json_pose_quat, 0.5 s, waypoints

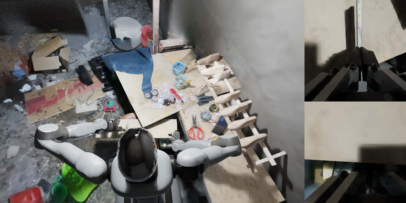R 306 -236 -119, 42 0 -91, -1 -100 -1, 3. L 373 168 -21, 14 -47 -87, -19 -88 45, 4. Camera -111 -47 1391, 47 -2 -88, -5 -100 -1
{"right": {"position": [0.306, -0.236, -0.119], "rotation": [0.004, -0.976, 0.009, -0.218], "gripper": 0.003}, "left": {"position": [0.373, 0.168, -0.021], "rotation": [0.238, 0.964, -0.074, 0.092], "gripper": 0.004}}

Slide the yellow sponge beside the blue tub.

{"right": {"position": [0.306, -0.235, -0.119], "rotation": [0.004, -0.976, 0.008, -0.217], "gripper": 0.000}, "left": {"position": [0.390, 0.200, -0.022], "rotation": [0.252, 0.962, 0.014, 0.100], "gripper": 0.000}}
